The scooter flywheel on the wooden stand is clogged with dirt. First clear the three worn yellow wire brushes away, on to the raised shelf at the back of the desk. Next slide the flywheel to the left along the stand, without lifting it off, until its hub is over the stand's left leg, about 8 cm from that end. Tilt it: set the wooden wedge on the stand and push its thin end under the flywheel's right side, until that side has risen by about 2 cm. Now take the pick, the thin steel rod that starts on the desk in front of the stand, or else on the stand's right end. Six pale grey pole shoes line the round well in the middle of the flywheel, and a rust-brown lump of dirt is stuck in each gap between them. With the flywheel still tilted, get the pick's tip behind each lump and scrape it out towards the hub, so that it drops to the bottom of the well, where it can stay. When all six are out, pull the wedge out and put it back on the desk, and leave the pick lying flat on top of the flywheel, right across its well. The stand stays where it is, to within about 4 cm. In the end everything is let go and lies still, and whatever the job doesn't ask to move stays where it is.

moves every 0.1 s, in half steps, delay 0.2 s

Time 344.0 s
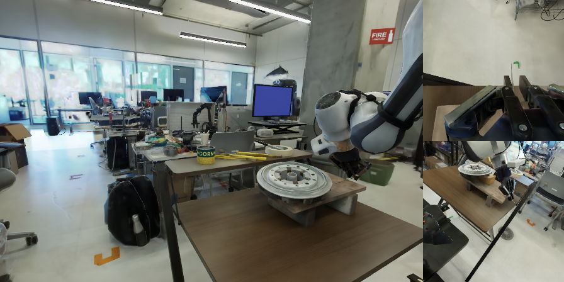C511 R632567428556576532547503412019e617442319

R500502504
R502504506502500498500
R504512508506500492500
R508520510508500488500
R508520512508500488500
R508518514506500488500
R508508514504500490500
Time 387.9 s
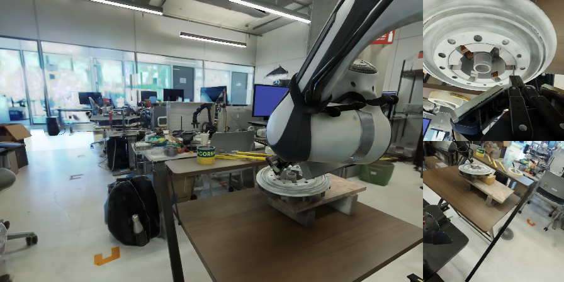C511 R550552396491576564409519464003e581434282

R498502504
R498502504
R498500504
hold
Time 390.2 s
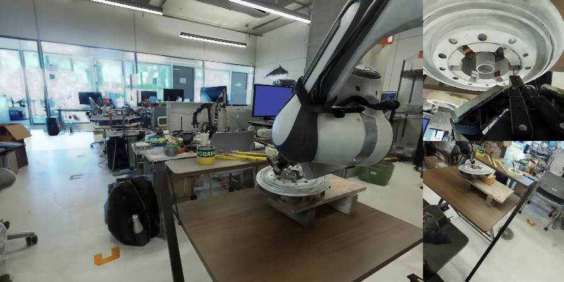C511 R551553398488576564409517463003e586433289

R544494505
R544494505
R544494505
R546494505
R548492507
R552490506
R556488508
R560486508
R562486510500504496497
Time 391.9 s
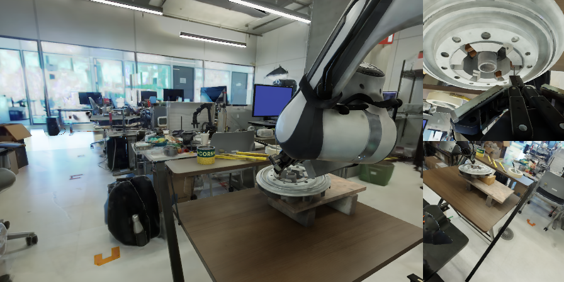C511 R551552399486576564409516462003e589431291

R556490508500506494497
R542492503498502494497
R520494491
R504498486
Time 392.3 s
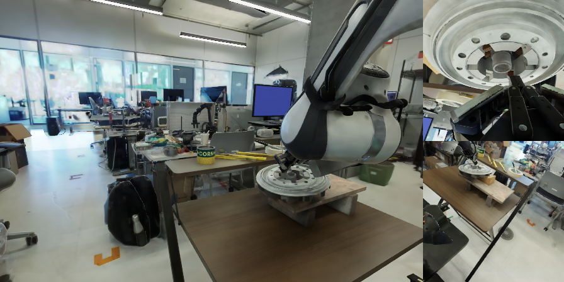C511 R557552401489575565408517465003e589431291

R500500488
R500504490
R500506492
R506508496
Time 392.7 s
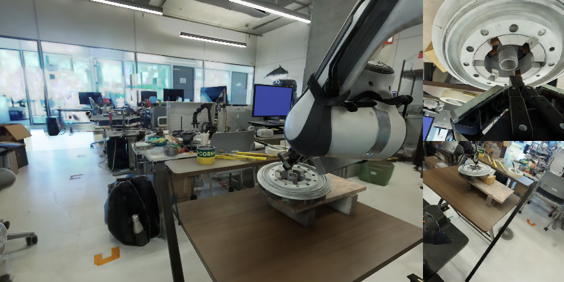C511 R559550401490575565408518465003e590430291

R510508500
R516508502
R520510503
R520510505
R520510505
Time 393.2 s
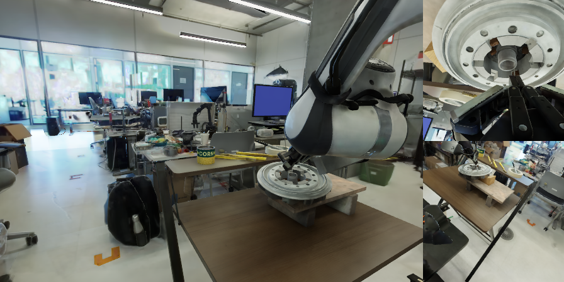C511 R559550400490576565409518464003e590429291

R518510505
R518510505
R518510507
R518510507
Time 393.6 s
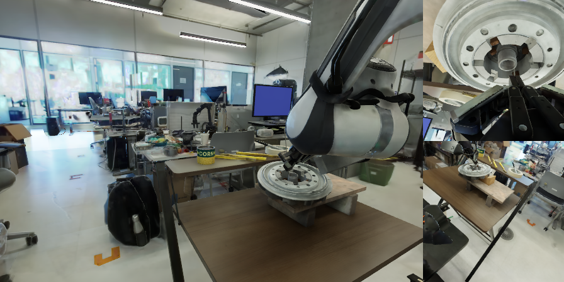C511 R559550400489576564409518463003e590429290

R518510507
R518510507
R510504502
R504498496
R492488488500506502497
R479476481502512502497
R482472485508534508497
R488480492510548510497
R478480505516544510497
R473488525522550509497e371676332
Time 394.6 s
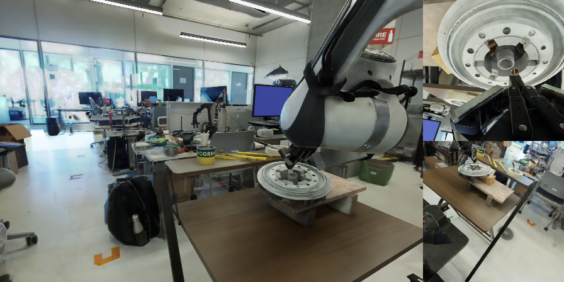C511 R560548397494577564405516472003e585429282

R467488537526542507497
R471490549528550507497
R467490549528540503497
R460492557530552505497
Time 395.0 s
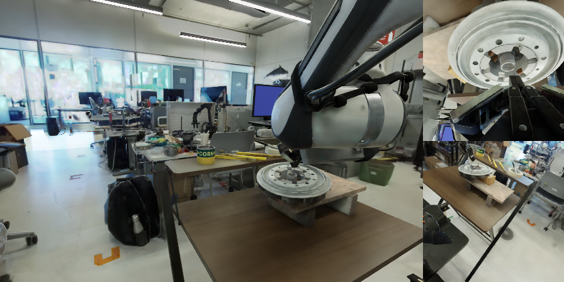C511 R561545394506576564401510498003e571441260

R452496563532564507497
R448500564532568507497
R446506564532566505497
R450518552528542501497e497604532
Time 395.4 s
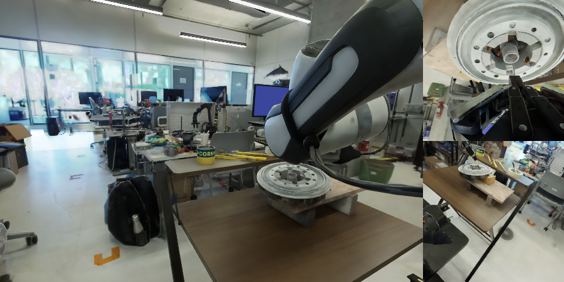C511 R562543398522573565404504528003e565460249

R453530541522520497497e501558538
R459538531514506496497
R459536523508500500497
R455530517504496500497e501504528
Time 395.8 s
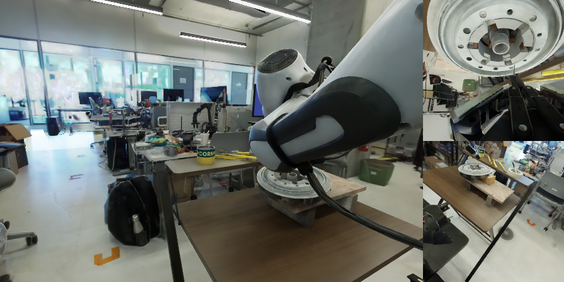C511 R561542402537567565414499551003e564474249

R452530513504494500497e501504524
R450530512502492500497
R448528510502490502497
R446526510502490504497
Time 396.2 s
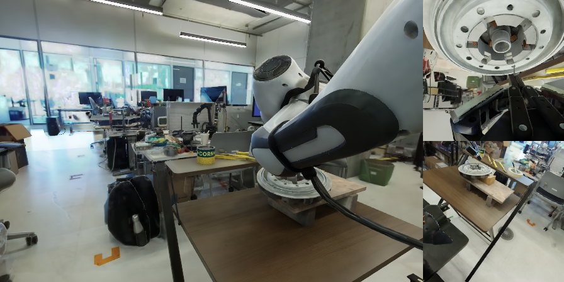C511 R562543404541564565416499554003e564474252

R452522509502492504497
R464516507500494504497
R480508505
R492502502
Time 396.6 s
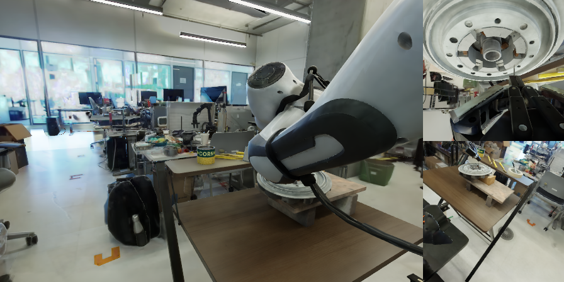C511 R558545405539564566415498552003e564474253

hold
R504500496
R504500496
R504500496
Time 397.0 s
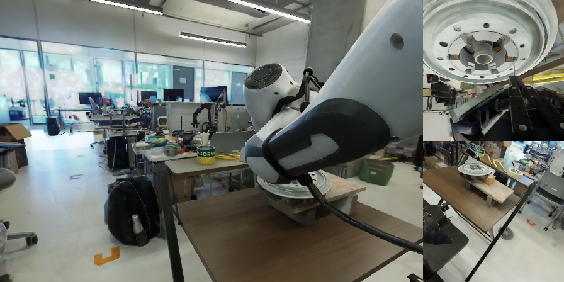C511 R555546406537565567414497550003e564474254

R504500496
R506500498
R506500498
R506498498
R504498498
R504498498
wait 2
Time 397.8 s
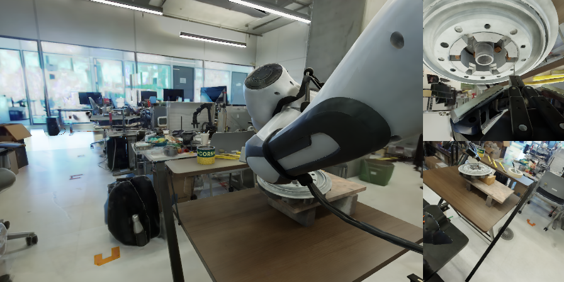C511 R555547406537565567414497551003e564474254

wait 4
R496500498
R496502500
R494504502
R494504506e500486514
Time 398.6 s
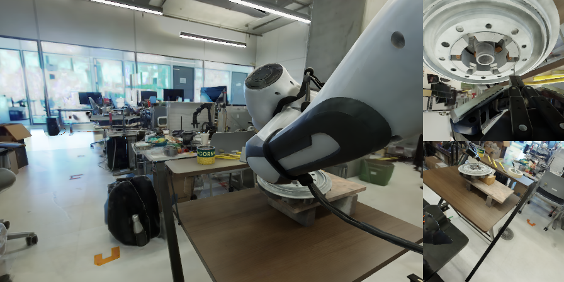C511 R555547406537565567414497550003e564474254

R494504506e500486514
R494506506
R496506506
R498506508
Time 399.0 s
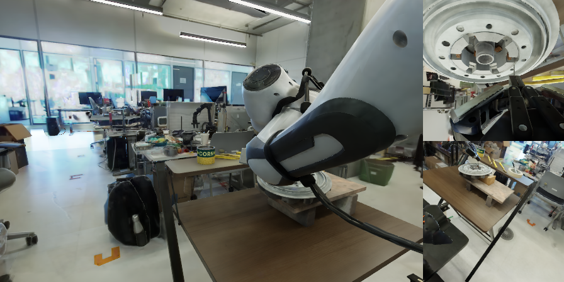C511 R555546405537564567413499549003e564473254

R500504508
R498504506
R496502504
R494502502
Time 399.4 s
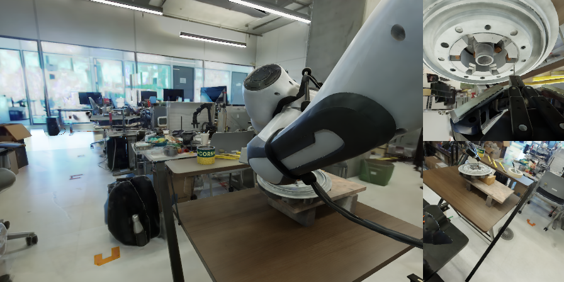C511 R555547406537564567414498550003e564472255

R494502502
R496502502
hold
hold
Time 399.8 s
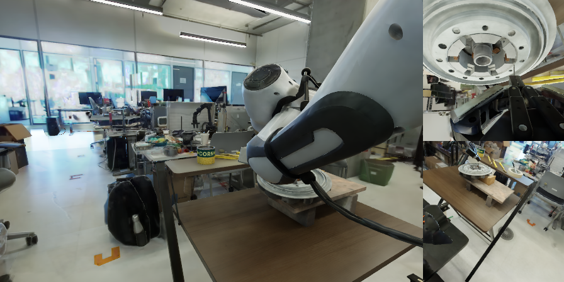C511 R555547406537565567414497550003e564472256

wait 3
R502504500
R504508500
R504514502
R506518504
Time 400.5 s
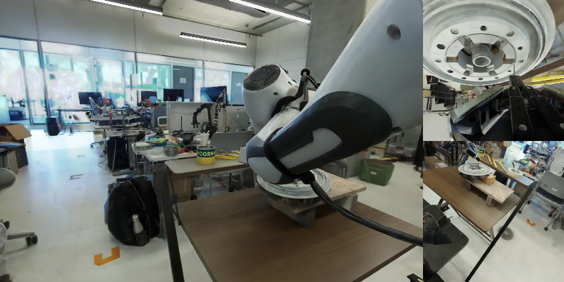C511 R554547406536565567414497550003e564472256

R504518506e500496512
R504516506e502494514
R500510506
R498504504
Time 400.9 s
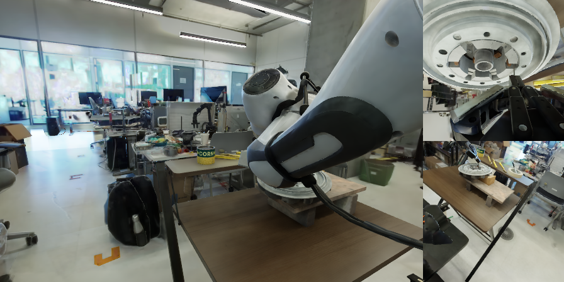C511 R555550406537565566414498551003e564472257

R496498502
hold
hold
hold
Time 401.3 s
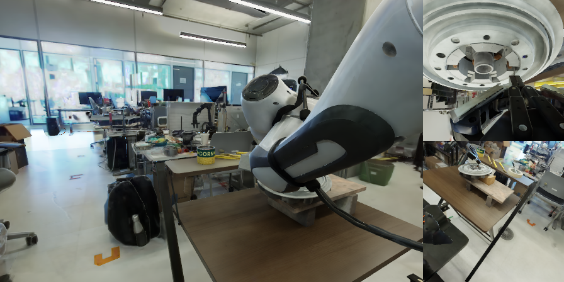C511 R555551407538564567414498551003e564472258

hold
R504500496
R508500492
R516500488
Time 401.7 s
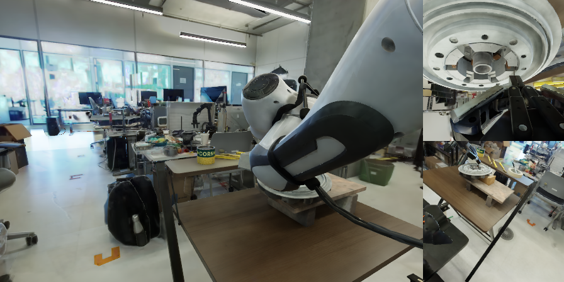C511 R555551407537565567414497551003e564472258

R521502481
R527500475
R533500471e499476476
R535500467e499474474
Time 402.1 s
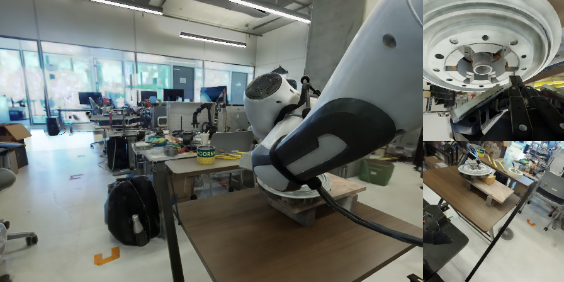C511 R555551407536565567414496550003e564470258

R535502465
R535502467
R533504469498504496497
R533504471498504494497
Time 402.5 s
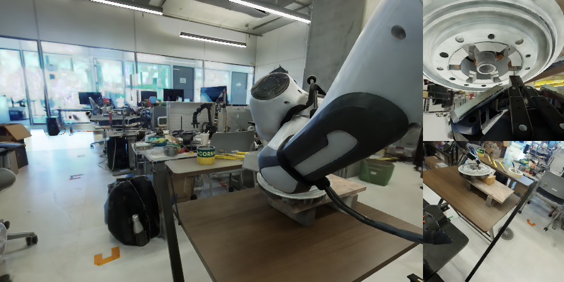C511 R556550406534564568413495549003e564468258

R533506471498506494497
R531506473498506494497
R531506473498506494497
R531506475496506494497
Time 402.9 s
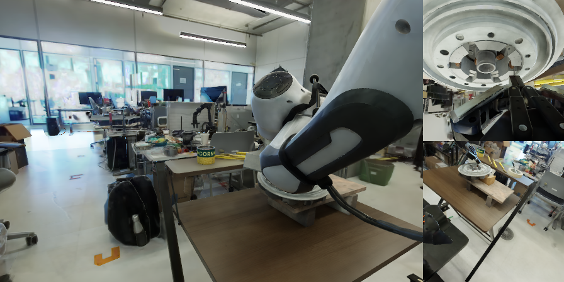C511 R557550405534564569413494548003e564467257

R527506479498504494497
R514496490
R500490498
R496490504
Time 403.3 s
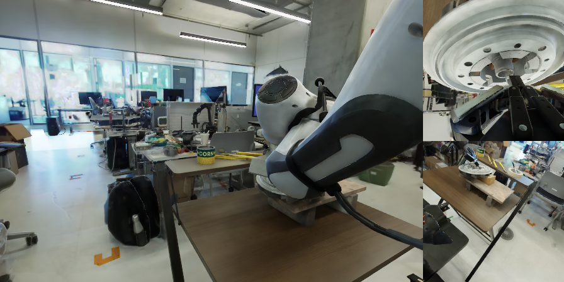C511 R561552402537565567414497550003e564467255

R494490508
R496492508
R496494506
R494496506
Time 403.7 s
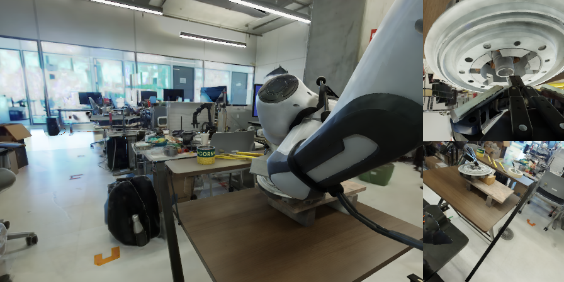C511 R561552401537564567414497550003e564467254

R494498504
R494500504
R494502504
R496502504
